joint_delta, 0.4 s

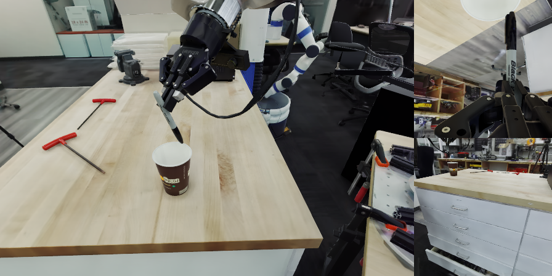R joints 47 10 -25 -120 71 130 -108, 536 367 240, 5 75 -66, -99 10 4, 10. Camera 270 623 408, 47 -68 -56, -82 -57 -1

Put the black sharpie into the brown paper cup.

R469605526536609494374490
